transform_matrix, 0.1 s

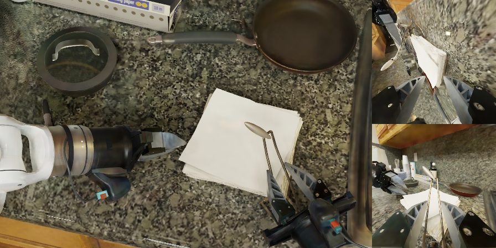R 497 -132 102, 84 53 -13, 54 -84 4, 28. L 533 44 72, 41 -79 -45, 10 53 -84, 39. Camera 88 -44 920, 50 8 -86, 15 -99 0
right matrix: 0.088 0.540 0.837 0.497 0.103 -0.841 0.531 -0.132 0.991 0.040 -0.130 0.102; gripper: 0.028
left matrix: -0.909 0.099 0.406 0.533 -0.297 0.532 -0.793 0.044 -0.294 -0.841 -0.454 0.072; gripper: 0.039

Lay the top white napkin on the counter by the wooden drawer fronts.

right matrix: 0.095 0.537 0.838 0.497 0.105 -0.843 0.528 -0.134 0.990 0.038 -0.137 0.099; gripper: 0.022
left matrix: -0.914 0.096 0.395 0.531 -0.289 0.529 -0.798 0.042 -0.285 -0.843 -0.455 0.062; gripper: 0.038
